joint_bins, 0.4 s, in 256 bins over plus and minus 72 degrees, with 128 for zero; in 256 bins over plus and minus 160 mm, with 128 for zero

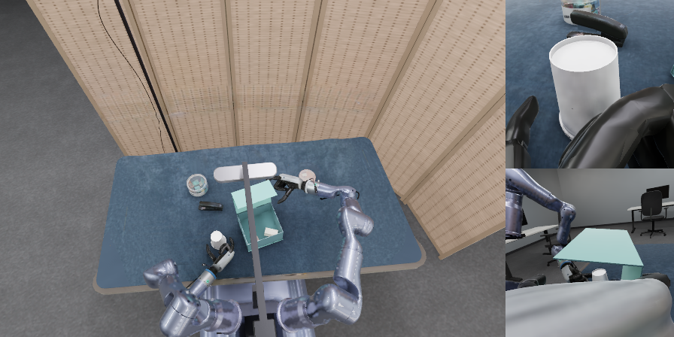R joints 69 -78 -16 -39 -113 63 126, 476 -75 234, -48 88 -5, 87 47 -16, 103, tips -17 67 142, -21 155 144, -31 82 98, -43 82 79, -60 84 69. L joints -42 -113 33 -75 71 95 127, 337 179 40, 89 30 -35, 30 -95 -6, 97, tips 1 65 146, 7 148 154, 20 80 98, 33 81 79, 48 86 68. Camera -102 9 1342, 54 0 -84, -4 -100 -2

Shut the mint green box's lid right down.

122 129 128 134 120 148 98 255 128 128 128 128 128 128 128 128 128 128 128 128 128 128 128 129 134 129 103 135 135 148 255 128 128 128 128 128 128 128 128 128 128 128 128 128 128 128
